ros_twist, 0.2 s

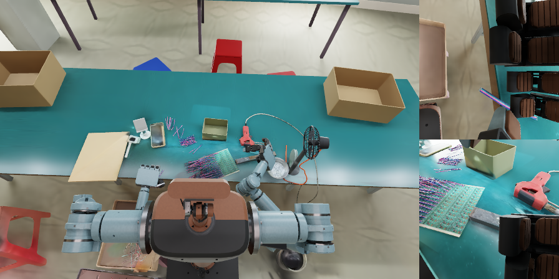R 468 -273 122, 31 75 -58, -46 65 61, 144, tips -79 -43 124, -125 -203 92, -100 -217 86, -14 -82 62, 5 -92 53. L 346 264 20, 5 10 -99, 95 29 8, 4, tips -72 87 95, -66 98 98, -42 103 94, -12 82 62, 8 92 53. Camera -156 -18 1219, 53 -1 -85, 0 -100 2

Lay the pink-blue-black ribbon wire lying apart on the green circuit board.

right_twist: {linear: {x: 0.000, y: 0.000, z: 0.000}, angular: {x: 0.00, y: 0.00, z: 0.00}}
right_gripper: {position: 0.145}
right_thumb: {thumb_x: 0.000, thumb_y: 0.000, thumb_z: 0.000}
right_index: {index_x: 0.000, index_y: 0.000, index_z: 0.000}
right_middle: {middle_x: 0.000, middle_y: 0.000, middle_z: 0.000}
right_ring: {ring_x: 0.000, ring_y: 0.000, ring_z: 0.000}
right_little: {little_x: 0.000, little_y: 0.000, little_z: 0.000}
left_twist: {linear: {x: -0.003, y: -0.004, z: 0.005}, angular: {x: 0.18, y: -0.29, z: 0.16}}
left_gripper: {position: 0.008}
left_thumb: {thumb_x: 0.000, thumb_y: 0.000, thumb_z: 0.000}
left_index: {index_x: 0.000, index_y: 0.000, index_z: 0.000}
left_middle: {middle_x: -0.009, middle_y: 0.028, middle_z: 0.022}
left_ring: {ring_x: 0.000, ring_y: 0.000, ring_z: 0.000}
left_little: {little_x: 0.000, little_y: 0.000, little_z: 0.000}
